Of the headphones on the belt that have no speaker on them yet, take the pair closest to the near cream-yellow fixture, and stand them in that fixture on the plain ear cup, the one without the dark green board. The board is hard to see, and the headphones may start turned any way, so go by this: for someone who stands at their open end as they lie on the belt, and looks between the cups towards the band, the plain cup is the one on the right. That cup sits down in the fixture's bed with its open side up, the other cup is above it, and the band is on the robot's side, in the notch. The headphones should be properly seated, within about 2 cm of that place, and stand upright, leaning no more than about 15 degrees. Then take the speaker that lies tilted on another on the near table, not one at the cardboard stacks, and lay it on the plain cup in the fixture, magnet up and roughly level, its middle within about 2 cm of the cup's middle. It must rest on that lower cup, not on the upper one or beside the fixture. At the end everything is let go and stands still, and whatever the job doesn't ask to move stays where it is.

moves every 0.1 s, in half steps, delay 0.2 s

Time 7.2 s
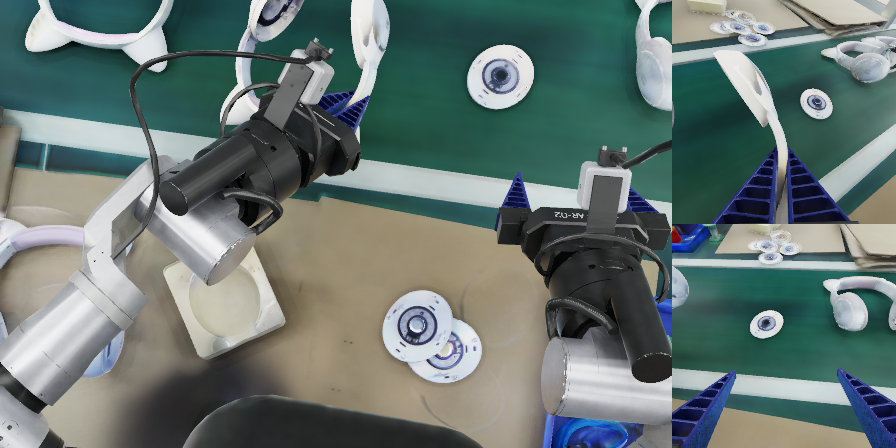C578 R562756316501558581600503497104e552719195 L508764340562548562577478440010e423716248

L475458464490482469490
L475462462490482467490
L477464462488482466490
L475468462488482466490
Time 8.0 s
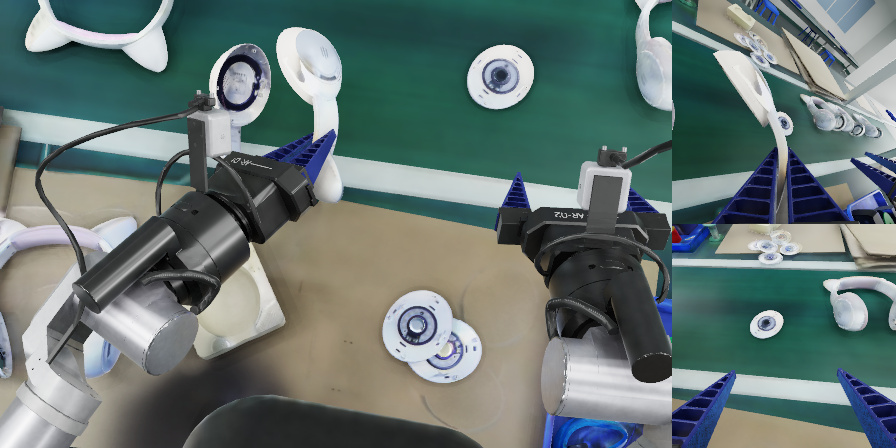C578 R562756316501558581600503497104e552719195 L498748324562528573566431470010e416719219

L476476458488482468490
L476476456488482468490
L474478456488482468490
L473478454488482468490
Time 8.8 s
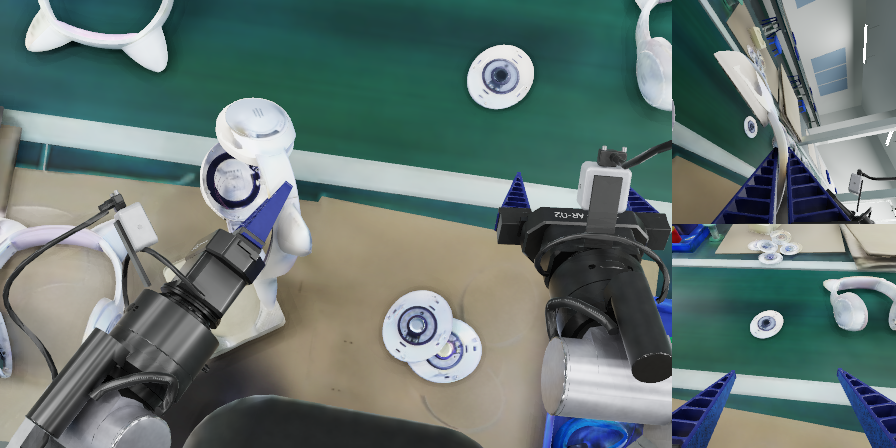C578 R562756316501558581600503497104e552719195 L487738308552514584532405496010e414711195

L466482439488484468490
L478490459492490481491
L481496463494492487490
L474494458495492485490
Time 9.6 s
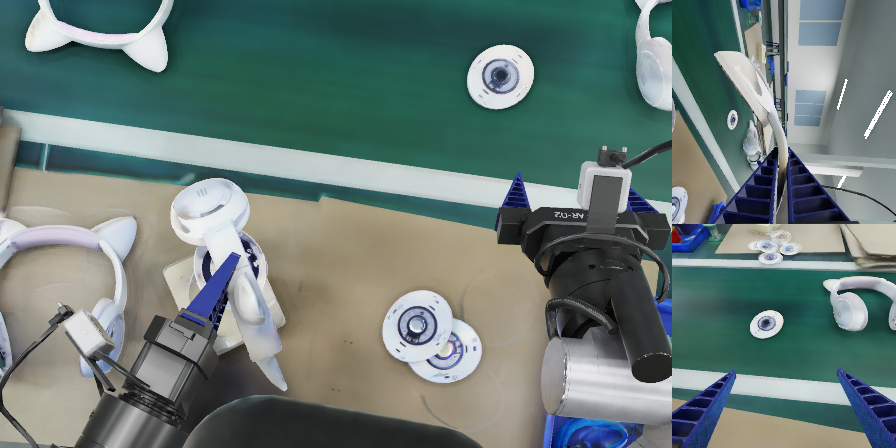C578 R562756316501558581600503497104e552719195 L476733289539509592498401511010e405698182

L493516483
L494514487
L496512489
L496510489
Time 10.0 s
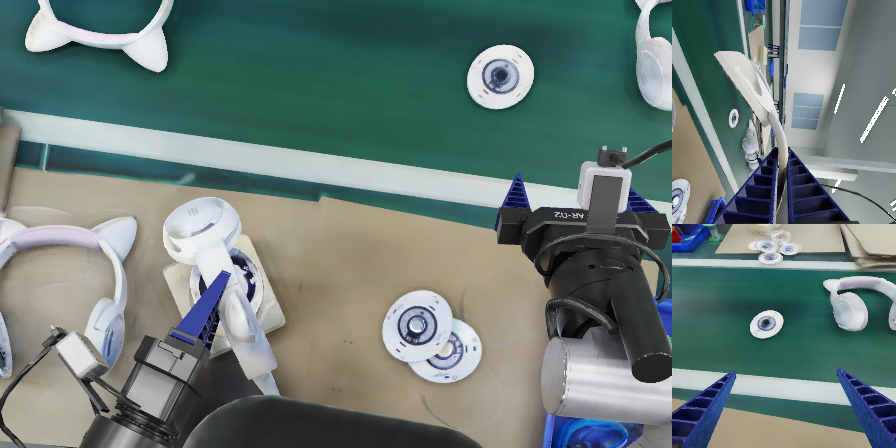C578 R562756316501558581600503497104e552719195 L474735286539509592497401511010e403696182

L496510491
L496510491
L499506494
L500504498
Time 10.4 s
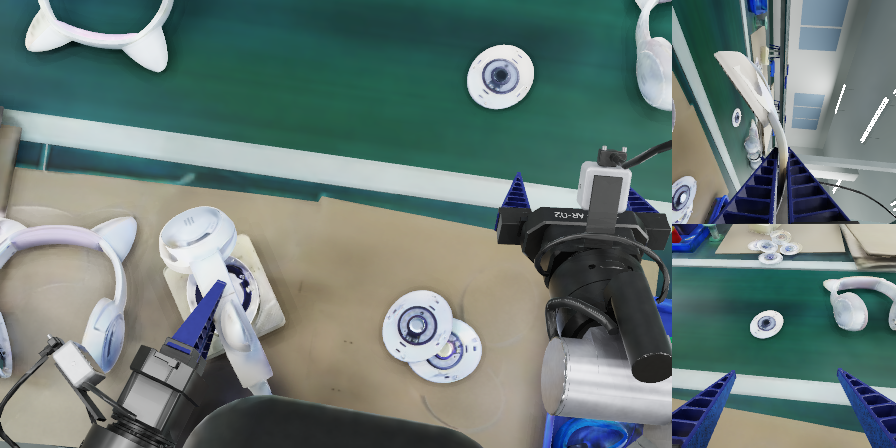C578 R562756316501558581600503497104e552719195 L473737284539509592497401511010e401695182

hold
hold
hold
hold
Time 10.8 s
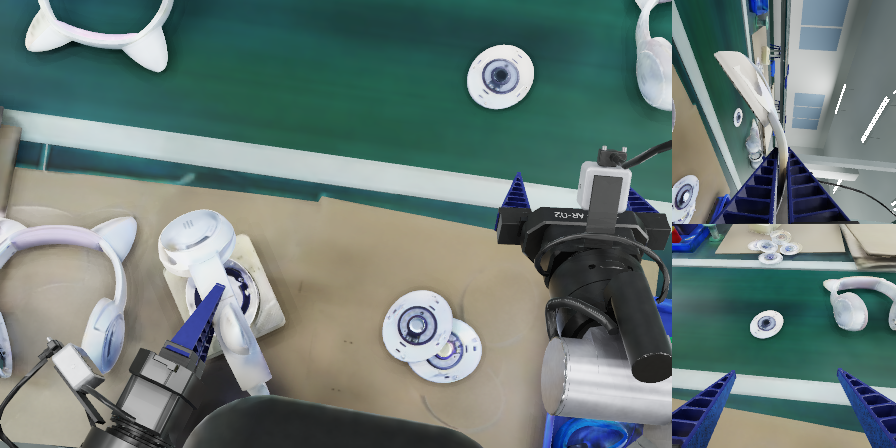C578 R562756316501558581600503497104e552719195 L472737284539509592497401511010e401695183

L500506498
L499512496
L501516496
L502516498
L500516500
L500516500
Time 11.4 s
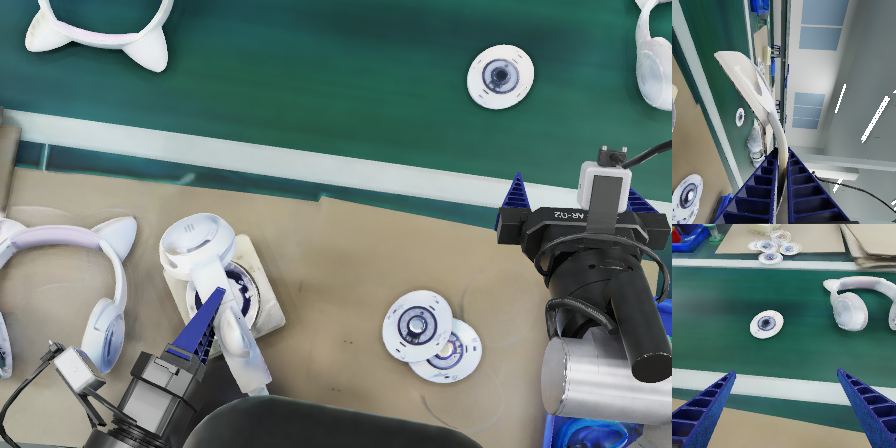C578 R562756316501558581600503497104e552719195 L472740283539509592497401511010e401696184

L502516500
L502514500
L500512500
L500512500
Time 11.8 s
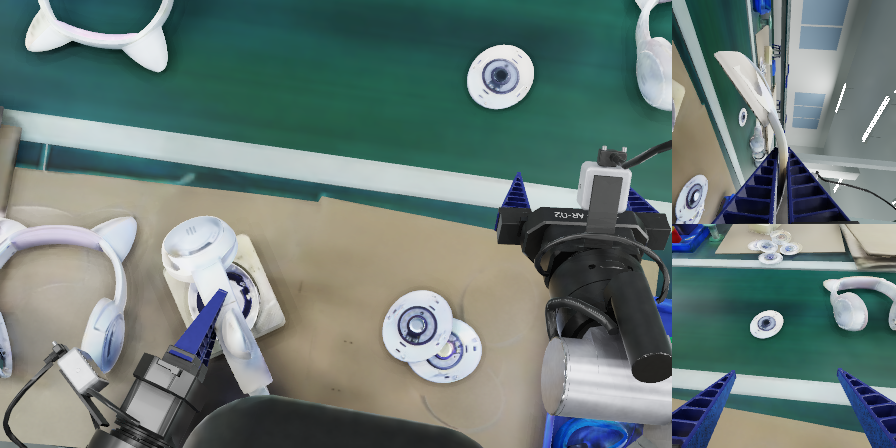C578 R562756316501558581600503497104e552719195 L472743283539509592497401511010e401698185

L500514500
L500514498
L500510498
L500510498
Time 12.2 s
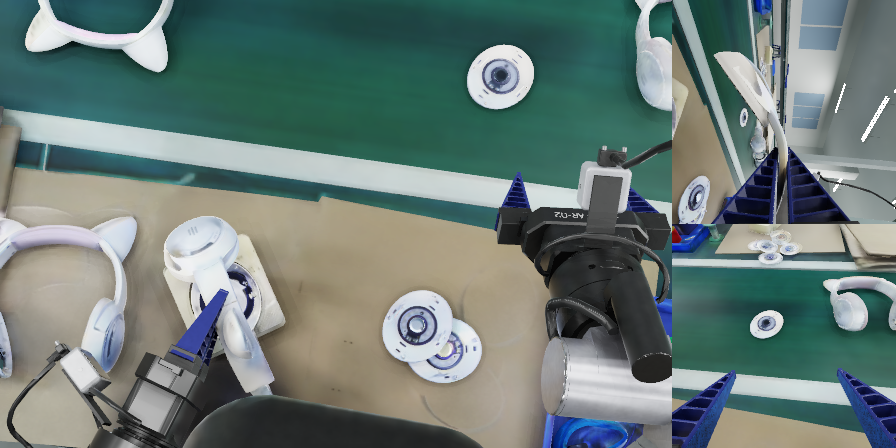C578 R562756316501558581600503497104e552719195 L473744283539508592497401510010e401699186

L500510498
L500510498
L500508498
L500508498
L500510498
L500508498
R483508483500492500500 L500508498498500500540
R465516464500486498500 L500508498498500500540
R456524451498478498500 L500504498498500500531
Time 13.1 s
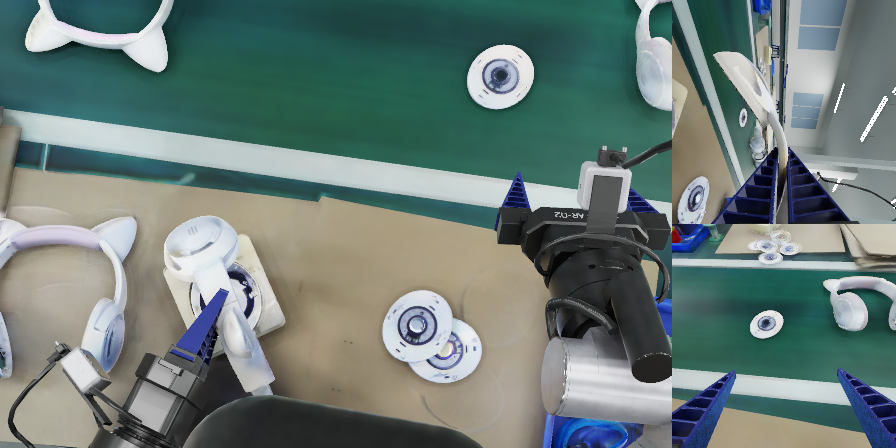C578 R561756315499558582600503499104e554719193 L473745283539508592497401510018e401699186

R452524450498472498500e574472452 L500500500500500498512
R471518465498480498500e569476469
R465520464496476499500 L493500485
R455520457498468498500 L486496470
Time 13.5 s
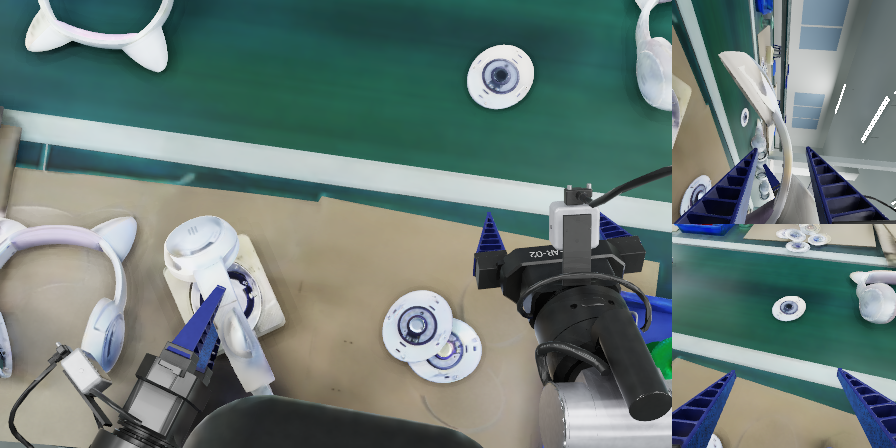C578 R554760307489559580599502513104e560716186 L472745283539509592496401511050e401699186

R474518468497480496500 L489500476
R474520468497480496500 L482494469
R460522459498470498500 L469488455
R458530451495466497500 L459486445
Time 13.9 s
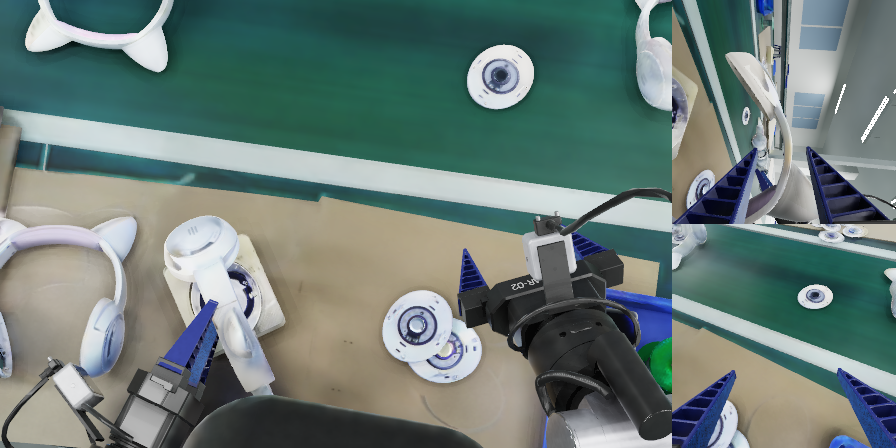C578 R546763300476560576595501530104e570711182 L470744279539508592496401511050e399696185

R457530455495466497500 L456480447
R473520473498478498500 L469486465
R472522471498478498500 L473486475
R458528459498470498500 L469480475
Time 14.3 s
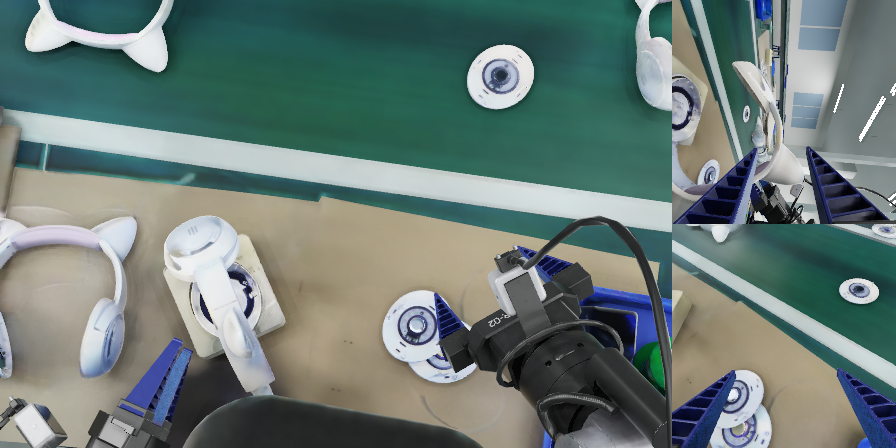C578 R538768291461562568586500550104e580706182 L462742269539508592496401511050e393688183

R470524469498478498500 L476488480
R475524474498484498500 L491496494
R471526475500484498500 L500498500
R473530473498484500500
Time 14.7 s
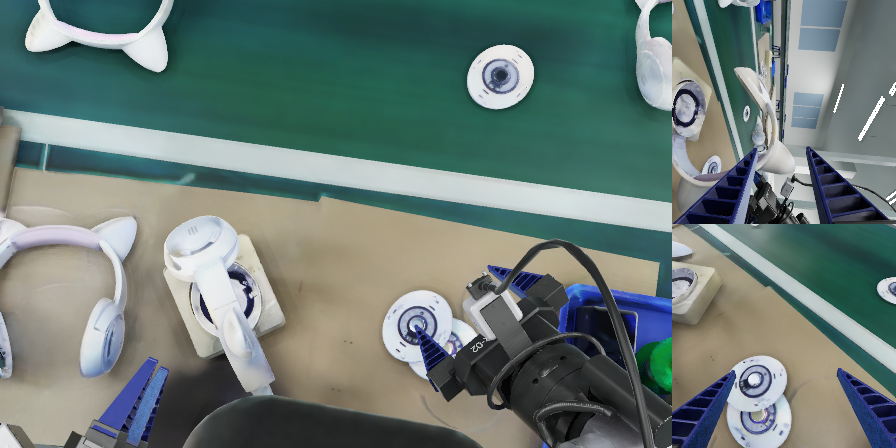C578 R531773285451563560577500564104e585703185 L458739265539509592496401511050e389683183

R478524478498488500500
R490514488500494498500
R491512494
R491516496
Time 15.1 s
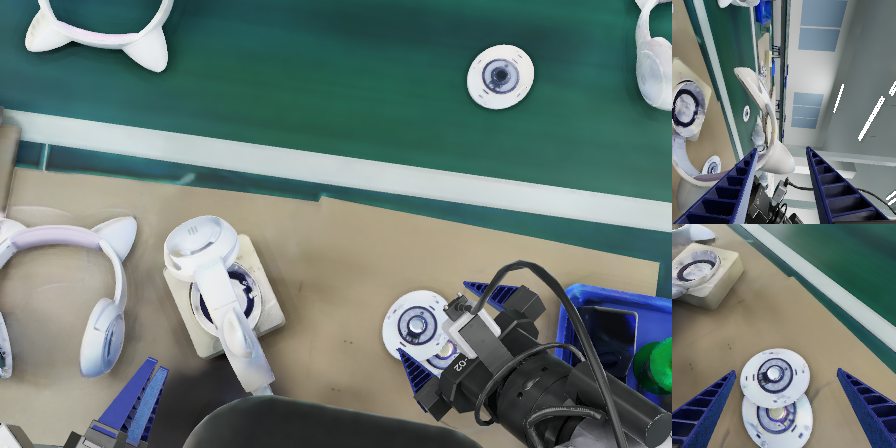C578 R527778280446564554571500571104e586703187 L458739265539509592496401511050e389683183

R491518494
R493514495498498500500
R493512497e501502508
R493512497
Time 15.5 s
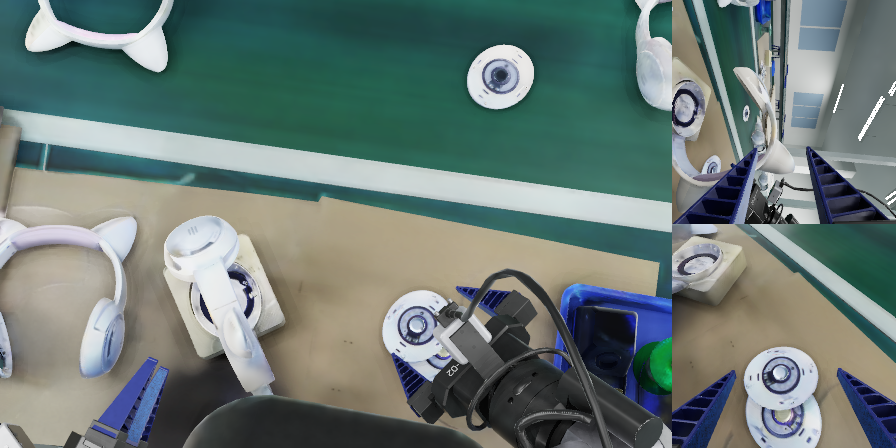C578 R525780279445564554570500571104e585704187 L458739265539508592496401511050e389683183

R495512495
R493510497
R496506499
hold
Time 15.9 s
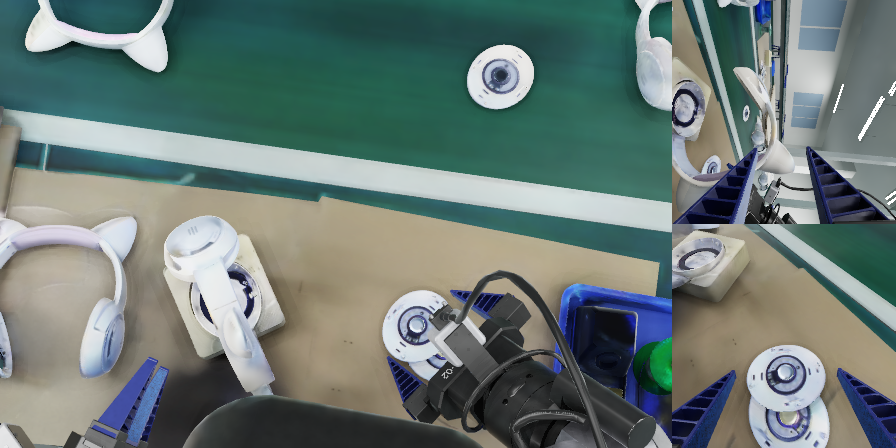C578 R524783279445564553570500572104e585704187 L458739265539508592496401511050e389683183

hold
hold
R500508502500492500500
R500514502500486500500
R507520503502490498500
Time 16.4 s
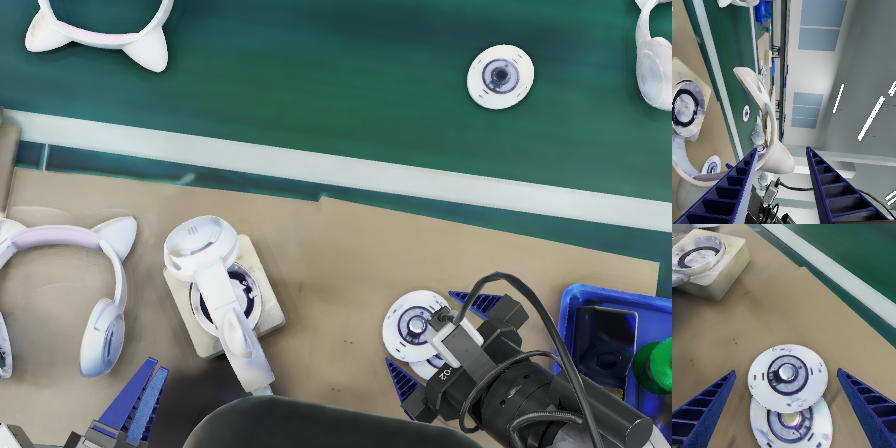C578 R523783278444564552569501573104e585704188 L458739265539508592496401511050e389683183

R502524500500492500500
R502522498
R505518503
R502510500500500498468e509494515
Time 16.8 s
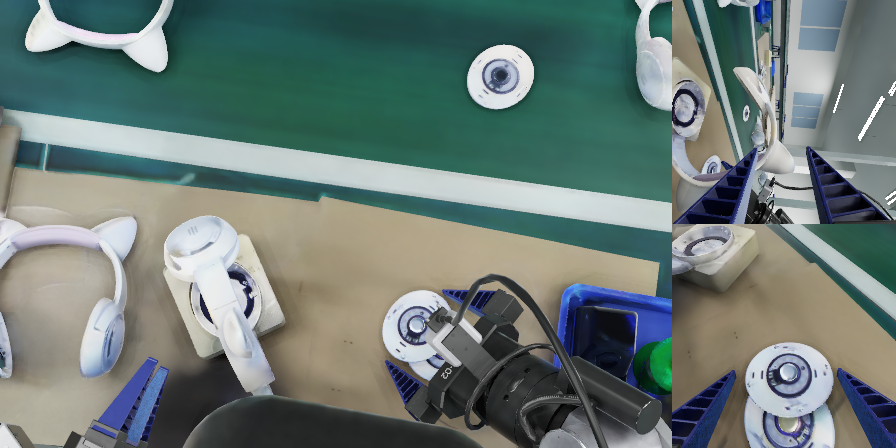C578 R523787279440564549563500577104e588704194 L458739265539508592496401511050e389683183

R500502500500500500468e510494510
R499500496500498500480
R500500498500500500484
R502502500500500500484
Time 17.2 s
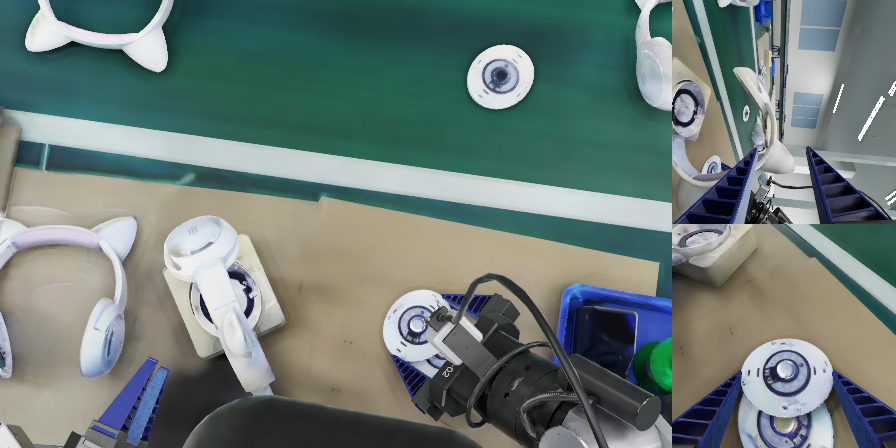C578 R523788279440564548563500578088e589703196 L458739265539508592496401511050e389683183

R500500500500500500484
R498478500
R496454501504498499490
R489442506516488497490
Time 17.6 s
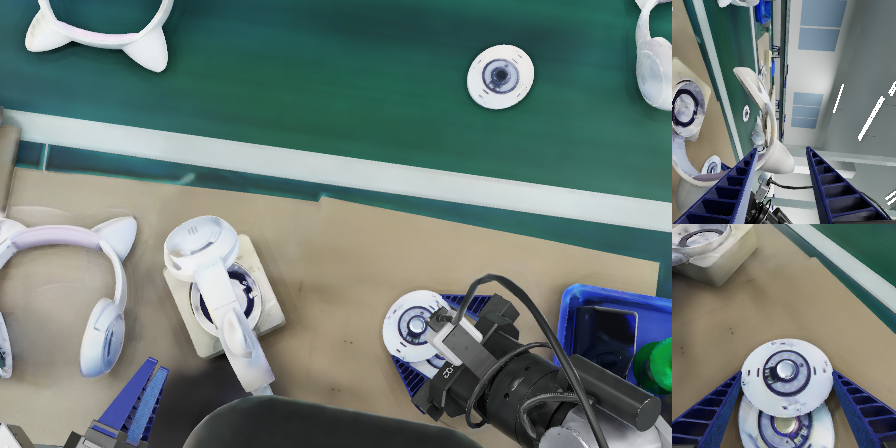C578 R523788279441564548563500578088e590703196 L458739265539508592496401511050e389683183

R483444507523480494490
R476454511528476495490e531474525
R468460512529474495490e534472539
R467472510529474493490
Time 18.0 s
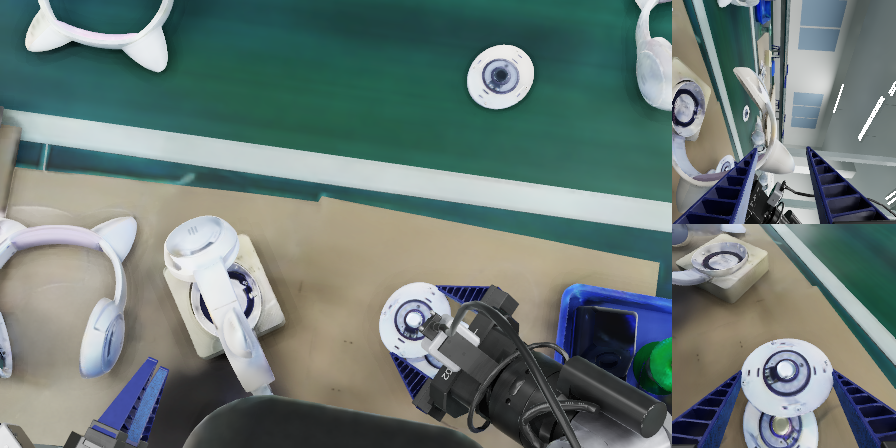C578 R521778280438560550555489583088e593700195 L458739265539508592496401511050e389683183

R461476511529474495490
R464484513528474495490
R466490514527474493490
R466496512506474499490
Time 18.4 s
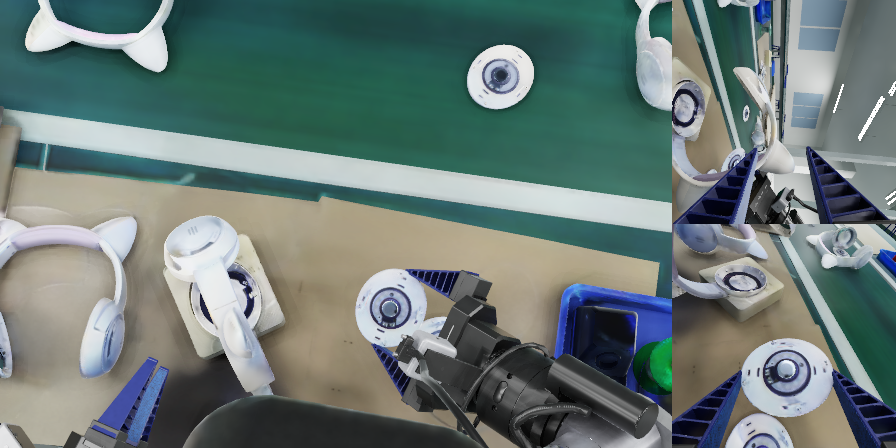C578 R514771283431552550538468587088e597695205 L458739265539508592496401511050e389683183

R465500510484470503490
R472502515478466502490e464386722
R474506513474462501490e427394701
R472506513472458501490e410418663
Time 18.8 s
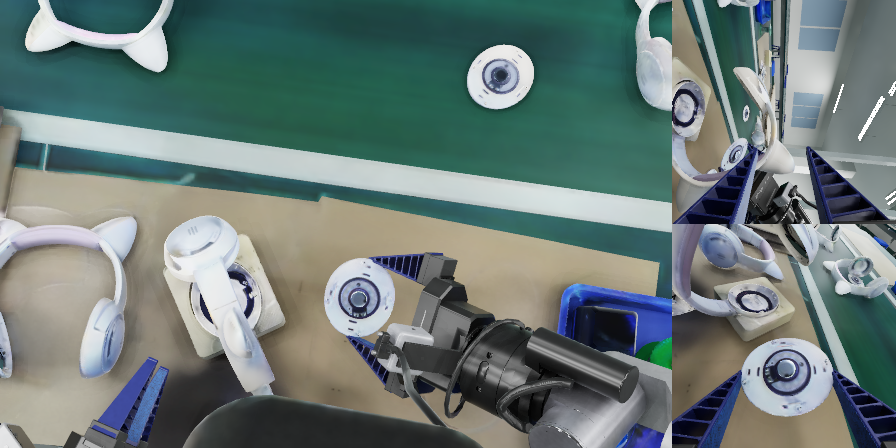C578 R504770285421549537523469592088e597684234 L458739265539508592496401511050e389683183

R470504516470456502490e408450621
R464506515468454502490e407482589
R455508512466454502490e395508572
R451512509467456500490e389526559
